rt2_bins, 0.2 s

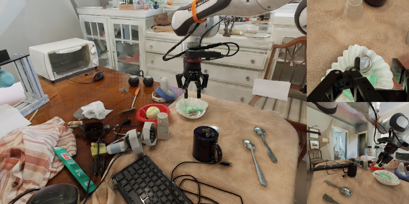R 614 -146 124, -27 42 -87, 72 69 11, 54. Camera 378 533 518, 46 -72 -51, -85 -53 -2

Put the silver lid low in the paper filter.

0 128 128 147 128 128 129 0
